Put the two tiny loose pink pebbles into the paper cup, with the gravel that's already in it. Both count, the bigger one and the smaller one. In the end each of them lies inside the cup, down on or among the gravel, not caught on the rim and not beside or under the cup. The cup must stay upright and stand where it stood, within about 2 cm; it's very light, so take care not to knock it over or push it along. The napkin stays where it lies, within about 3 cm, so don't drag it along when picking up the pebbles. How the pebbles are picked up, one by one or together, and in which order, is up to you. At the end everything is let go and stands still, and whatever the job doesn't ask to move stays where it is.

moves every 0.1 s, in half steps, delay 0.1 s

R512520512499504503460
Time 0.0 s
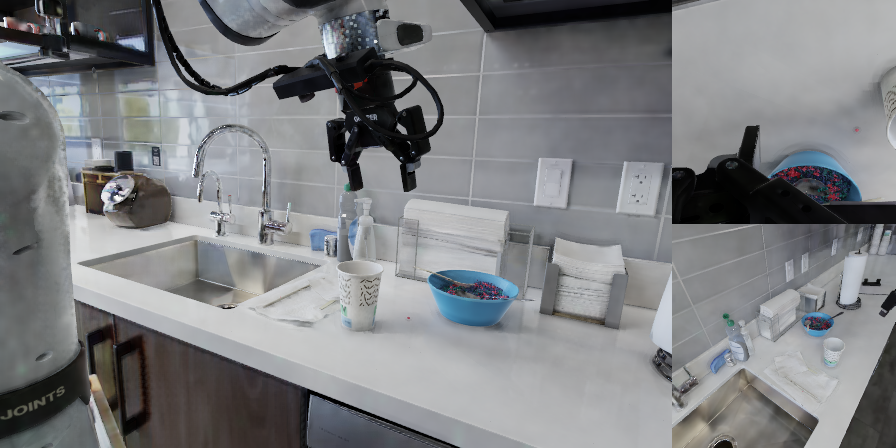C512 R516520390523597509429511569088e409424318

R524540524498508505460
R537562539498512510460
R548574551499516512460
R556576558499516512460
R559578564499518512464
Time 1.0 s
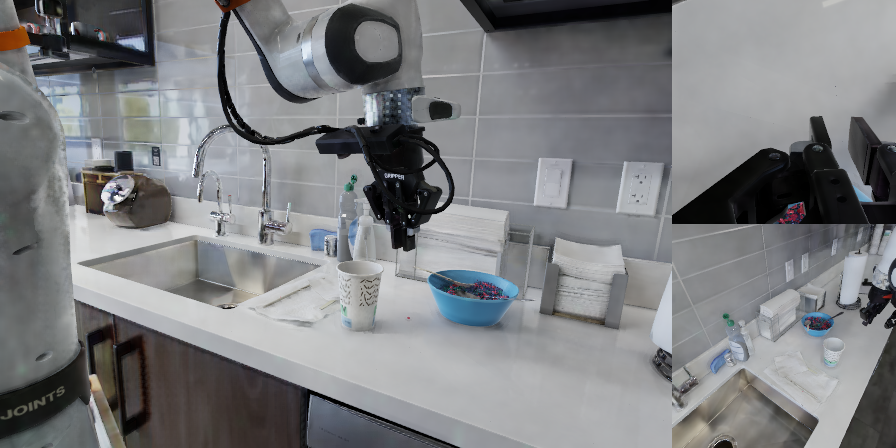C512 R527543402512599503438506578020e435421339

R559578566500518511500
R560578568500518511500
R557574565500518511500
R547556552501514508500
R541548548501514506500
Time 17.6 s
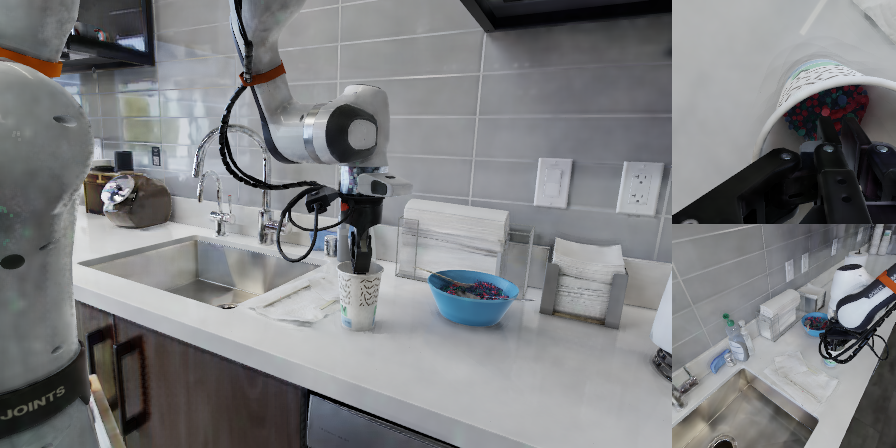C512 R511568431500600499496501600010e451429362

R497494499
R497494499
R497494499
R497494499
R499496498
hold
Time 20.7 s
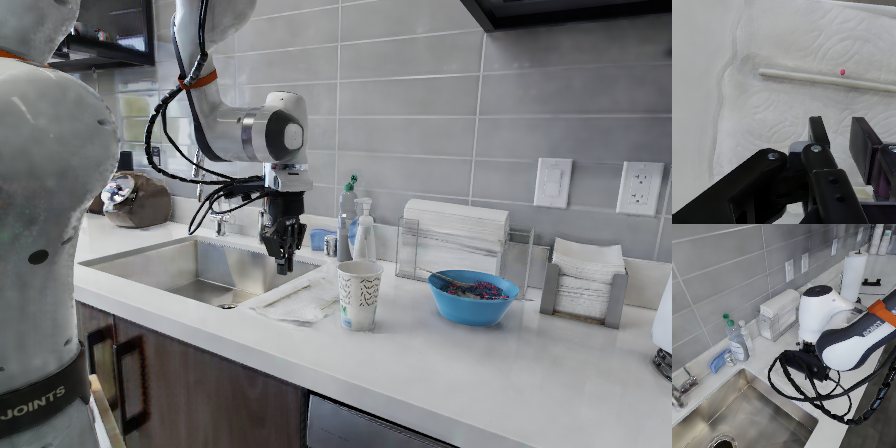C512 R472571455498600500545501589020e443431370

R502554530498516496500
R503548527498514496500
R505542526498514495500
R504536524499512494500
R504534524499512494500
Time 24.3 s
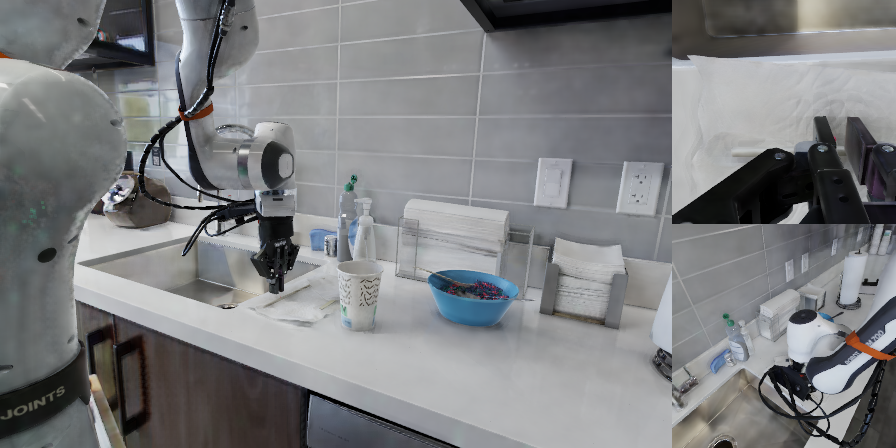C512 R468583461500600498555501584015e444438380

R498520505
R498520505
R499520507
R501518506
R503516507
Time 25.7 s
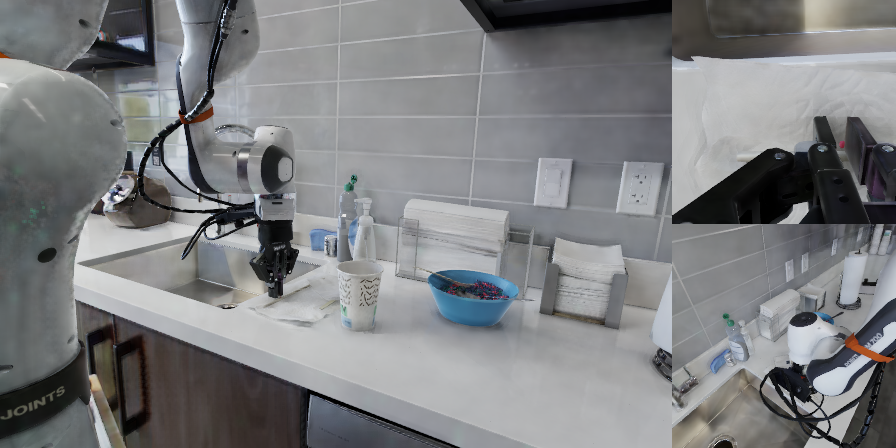C512 R467585461500600498555502584015e445438381

R505514507
R504514505502500499484
R503510503502500499484
R503506501500500500488
R501506502
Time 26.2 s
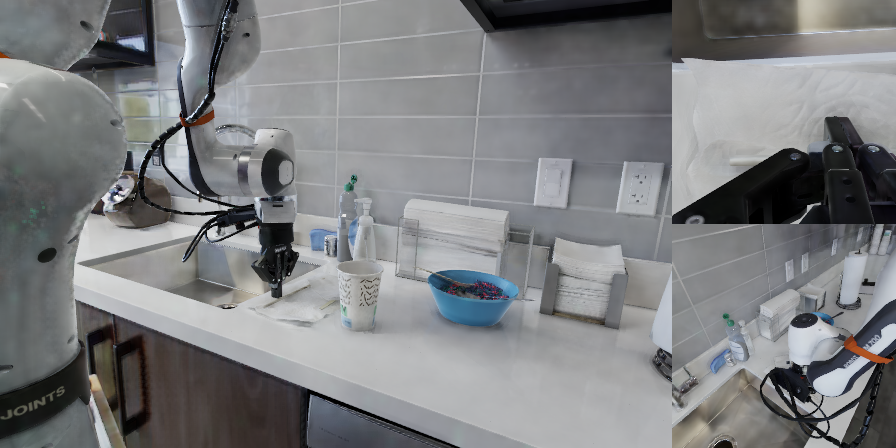C512 R468586461500600499555501584002e445439382

R500506500
R500506500
R500506500
R500506500
R500506500
R500506500
R500504500
R500502500
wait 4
R504480498
R507460497
R520432487
R533402475
R552376455
R562358438
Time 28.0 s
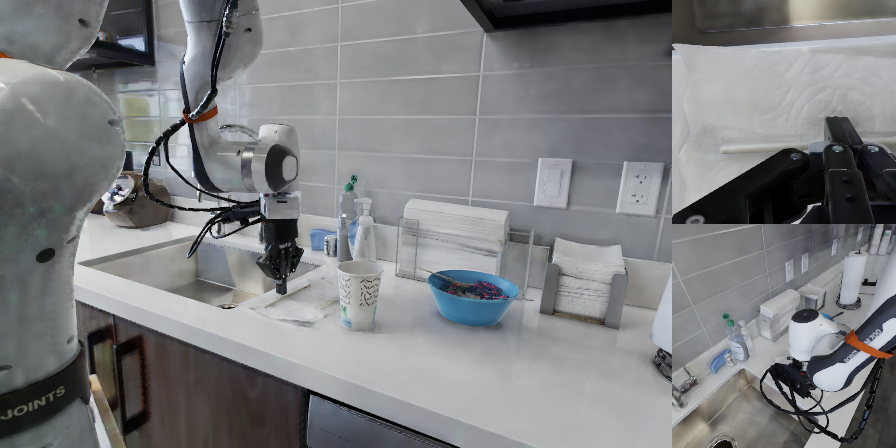C512 R473581461501600500556499583002e445436378

R572358420
R574366409497496503498
R565388408498496505498
R554406413498494505498
R542422422498494505498
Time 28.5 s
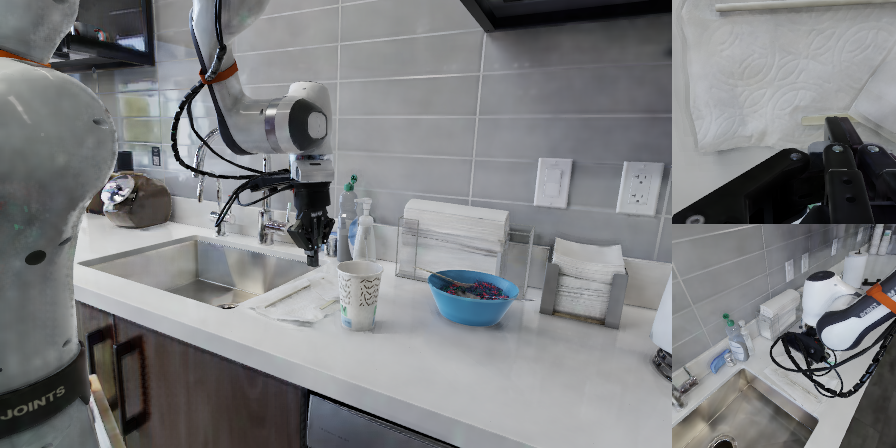C512 R491562450503600500557499582002e445429366

R540434426499494507498
R540442428499494507498
R539446430499494507498
R523454444501496506498
R514462452501496506498
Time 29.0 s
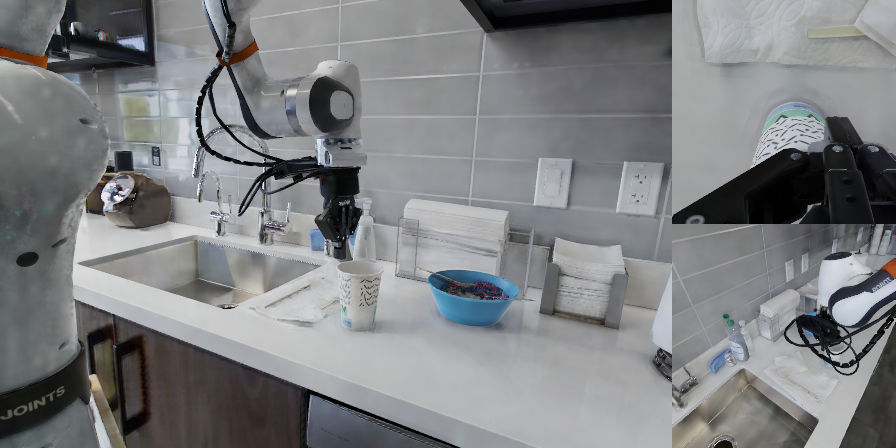C512 R504556440503600499557499582002e445427359

R506468458501494506498
R503472462501494506498
R501472462501494506498
R501472467501496508498
R496472471501496508498
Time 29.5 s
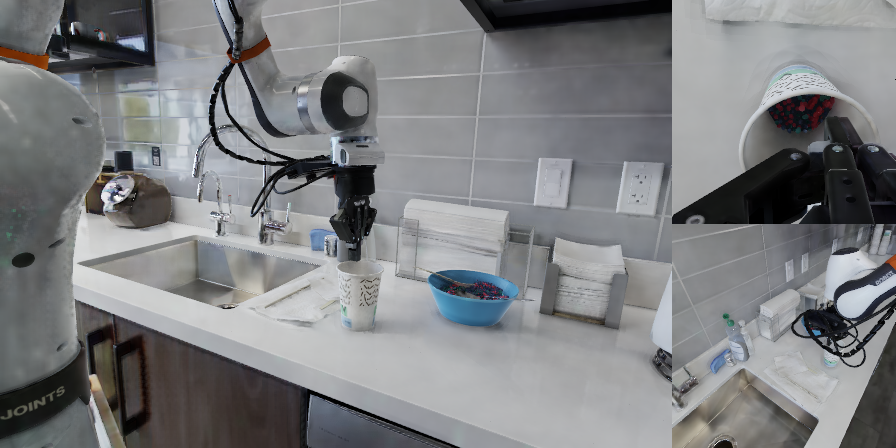C512 R509556435503600499557499582002e446426358

R495472474501496508498
R493472475501494506498
R491474475501494506498
R490474478501494506498
R488474481501496506498
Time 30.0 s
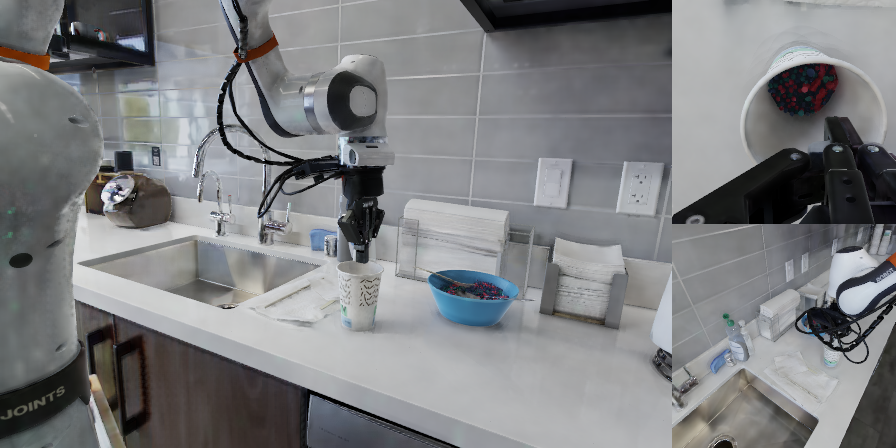C512 R512556433503600499557500582002e446426357

R482474484501496506498
R481474487501496506498
R479474487501494506498
R479474487501494506498
R479474487501494506498
R480474489501496506498
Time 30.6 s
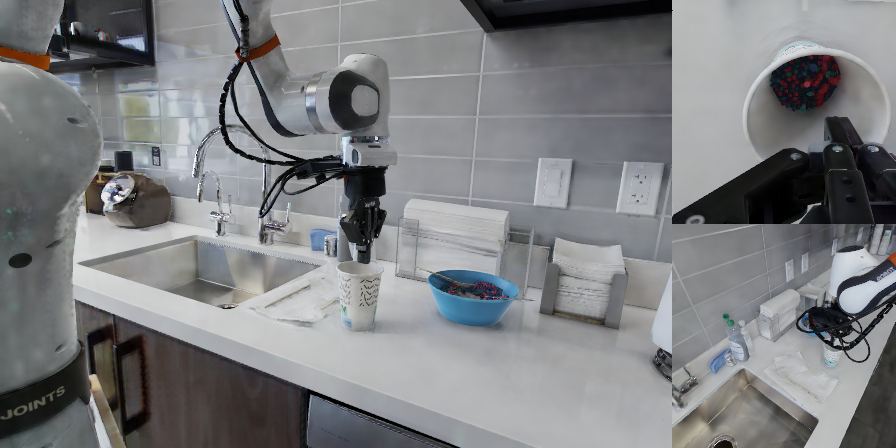C512 R512556432502600498556500583002e446426357

R485478491
R490486493
R494496496
R499504498
R500506500
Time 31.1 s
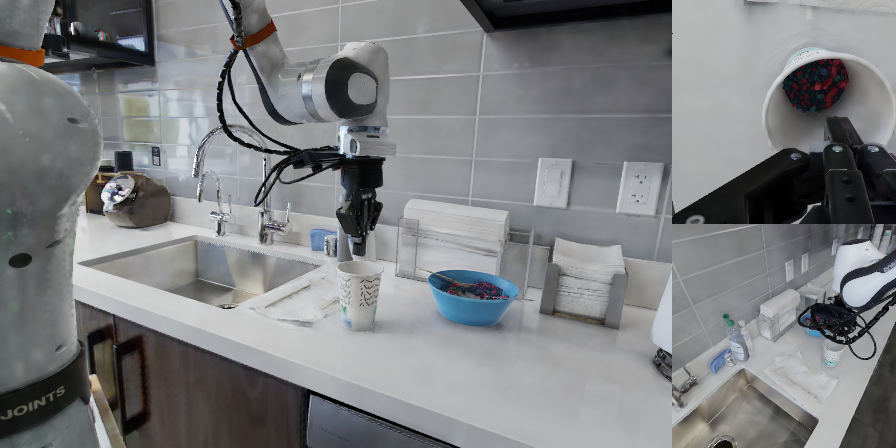C512 R510552431500600499555501584002e444425354

R503506503
R504504505
R504504505
R504504505
R504504505
R504504505
R504504505
R504520505
R504534505
R505548507
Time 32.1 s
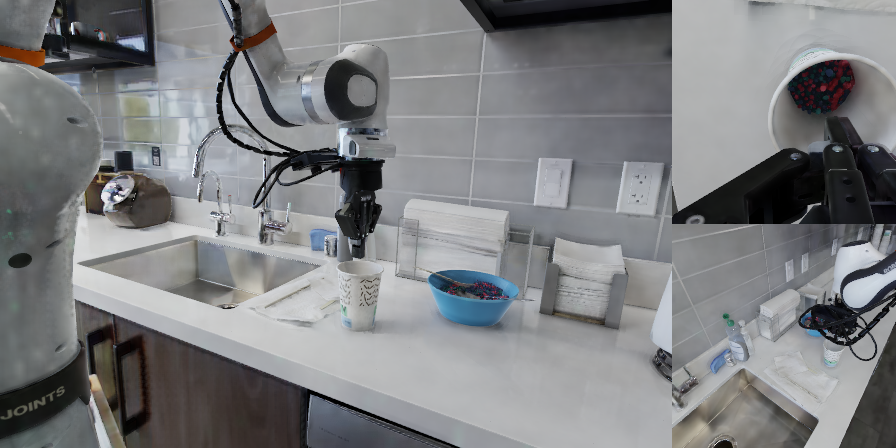C512 R509554430499600498555502584002e445425355

R505554507
R505552507
R502538505
R502530505
R502522505
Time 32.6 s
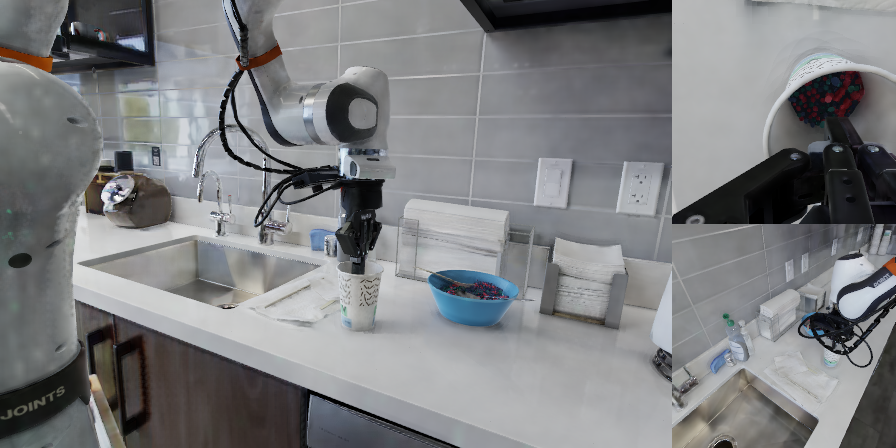C512 R510562430499600497555503583002e448427359

R502520505
R502520504
R502522504
R500522504
R499520503
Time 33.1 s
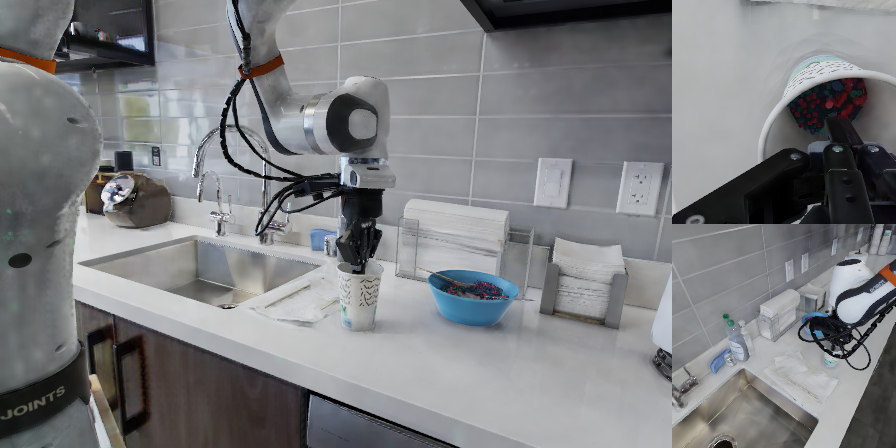C512 R510566430499600497555503583002e449428361

R499514503504500498514
R499508503504500498508
R499502503503498497506
hold
hold
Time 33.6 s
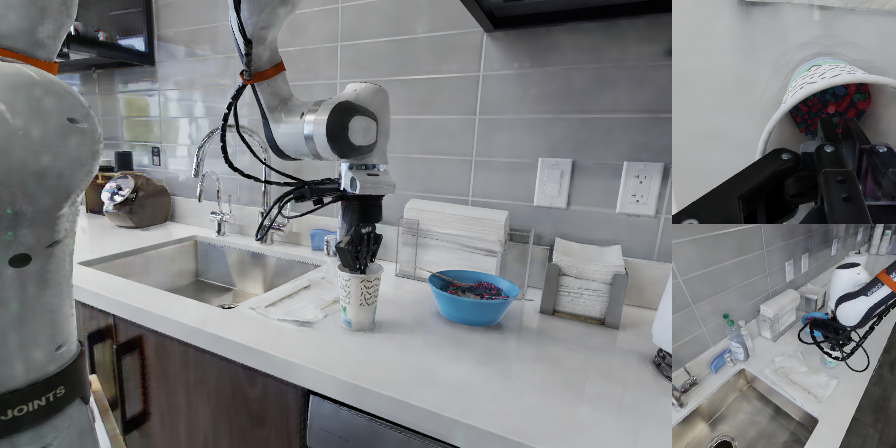C512 R510567431499600498555503583009e450429362

hold
hold
hold
hold
R501496497
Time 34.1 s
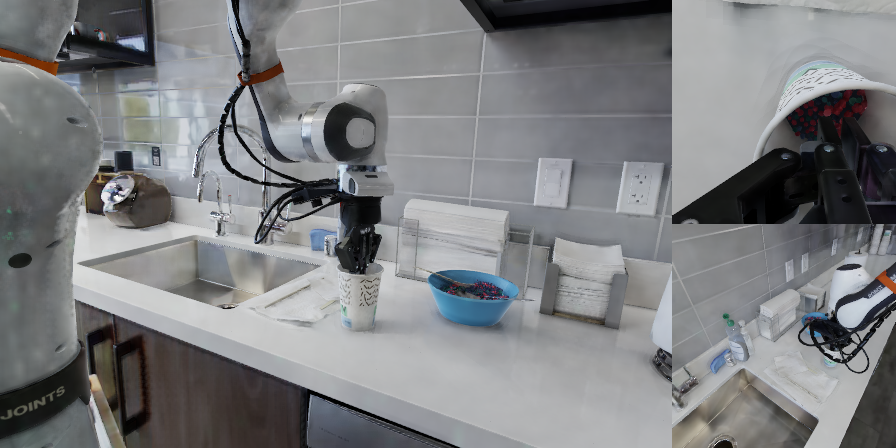C512 R510568431500600499555501584009e450429362

R501496497
R501496497
R501496497
R499496498
hold
R499476498
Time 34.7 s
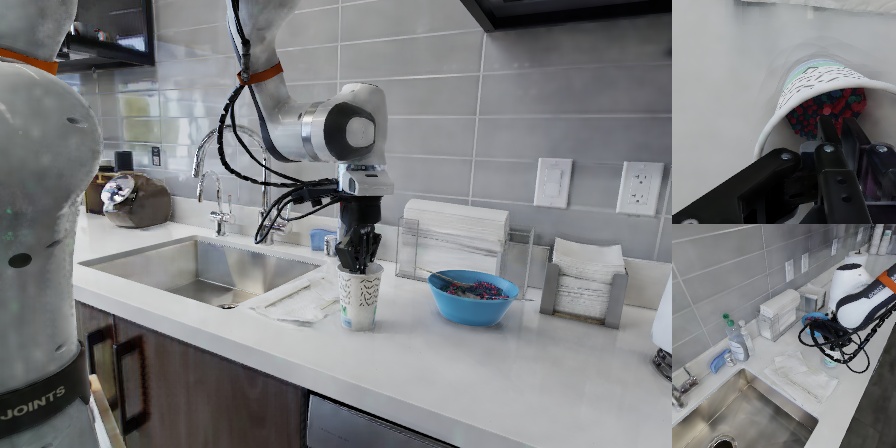C512 R510567431500600499554501584009e449429361

R499456498
R499424498
R498400495
R501382493
R508372492
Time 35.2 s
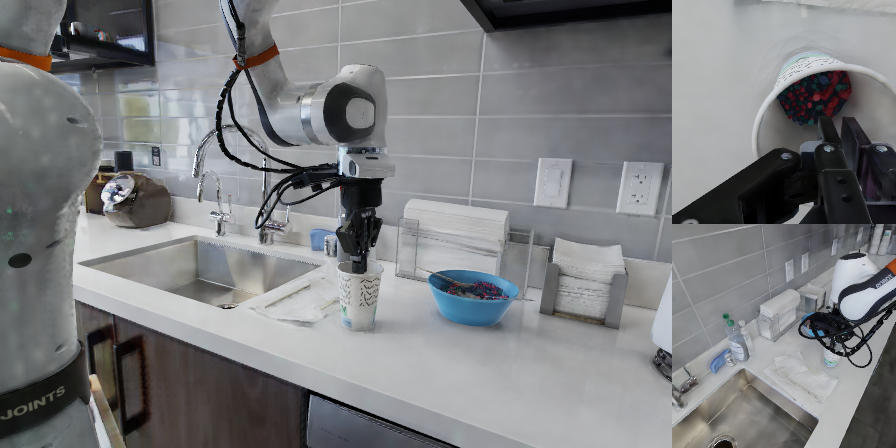C512 R511556432501600500554499584009e446426356

R518374490497504503540
R526380491497504503540
R522418490497502503536
R515456494495500504527
R505486498495500504518
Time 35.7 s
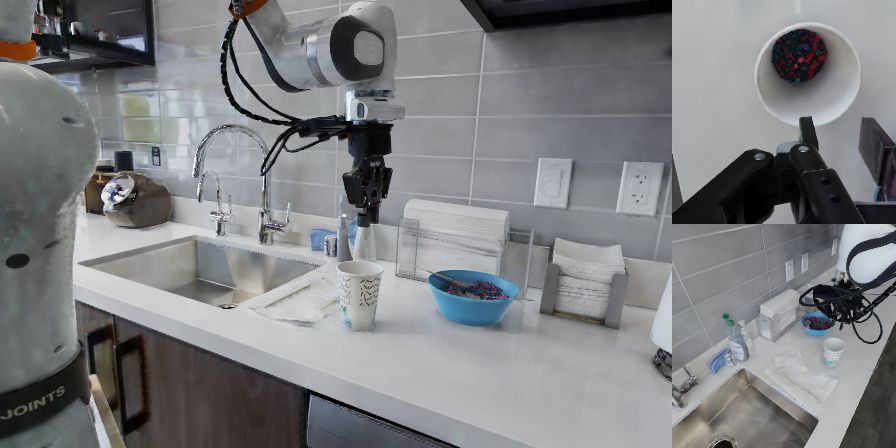C512 R514536430502600502555497583040e440423348

R502502499493498505509
R503506501493498505500
R503504501493500505500
R504504505495500504500
R505504507
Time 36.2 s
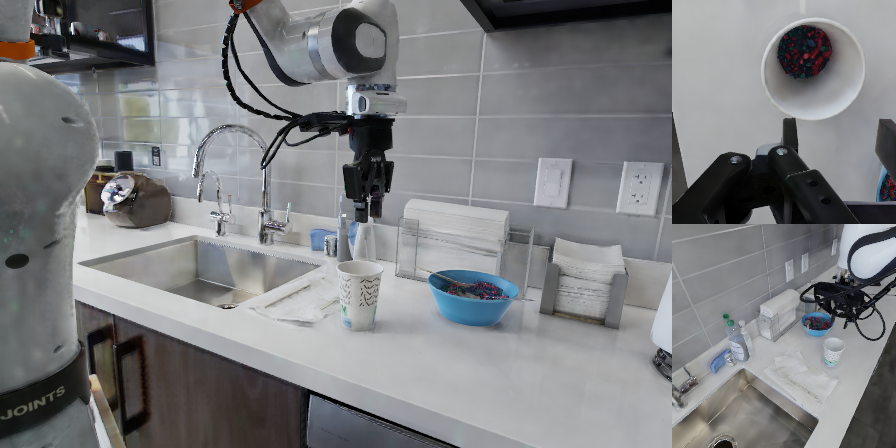C512 R514536429501600500555500584049e440423347

R505504507
R502502505
hold
R496498502
R496498500
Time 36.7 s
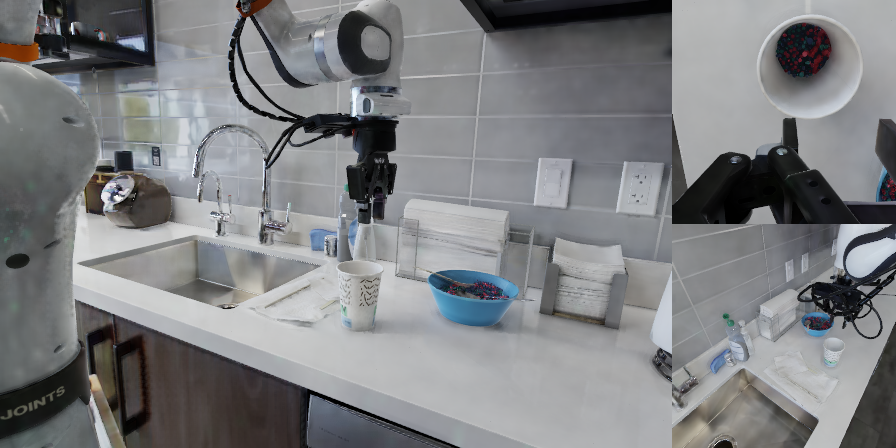C512 R515536430500600498555501584049e441423349

R496498500
R497498499
R497498497
R497498497
R497498497
R497498499
R497498499
R497498499
R497498499
R497498499
R497498497
R497500497
R497500497
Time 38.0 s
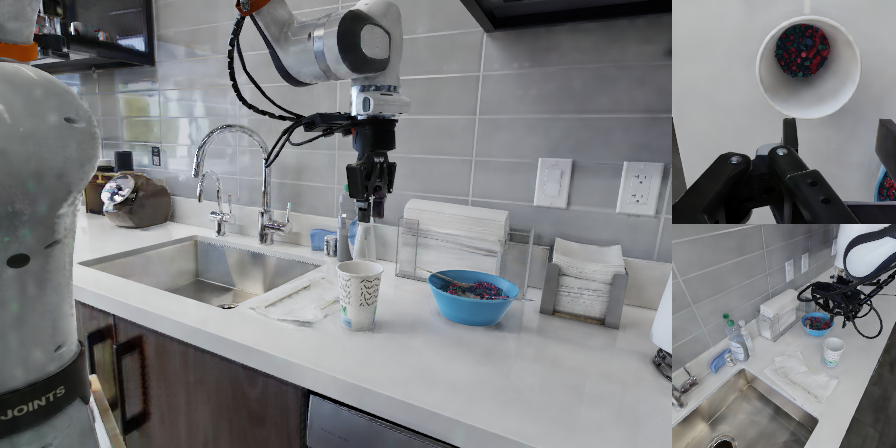C512 R515536430500600499555501584049e441423349

done
